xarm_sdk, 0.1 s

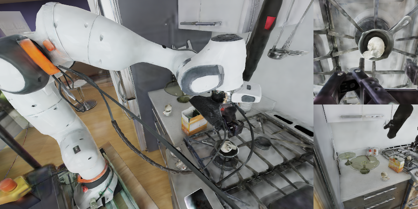R 459 -359 196, 18 -9 -98, 44 90 0, 62. Camera 50 -480 589, 50 66 -56, 75 -65 -10
arm.set_servo_cartesian([459.4, -358.7, 196.0, -179.9, 11.7, 154.1])
arm.set_gripper_position(616)

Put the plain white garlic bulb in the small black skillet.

finish()
